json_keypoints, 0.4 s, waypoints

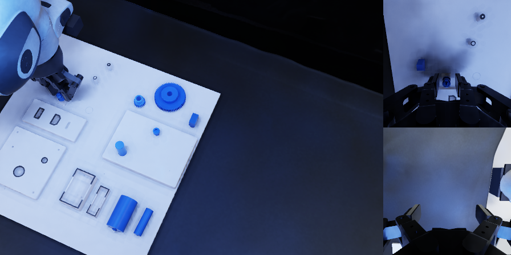R 322 -254 298, -3 0 -100, -100 0 3, 85. L 485 357 44, 0 -1 -100, -7 -100 1, 26. Camera 196 -13 787, 37 13 -92, 33 -94 0
{"right": {"points": [326.0, -253.5, 418.4, 374.7, -253.5, 296.8, 269.8, -253.6, 300.1]}, "left": {"points": [484.8, 358.2, 164.5, 483.6, 333.7, 44.8, 486.8, 380.1, 44.2]}}

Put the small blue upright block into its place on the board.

{"left": {"points": [483.2, 359.5, 201.1, 481.3, 336.0, 81.2, 484.5, 382.3, 81.0]}}
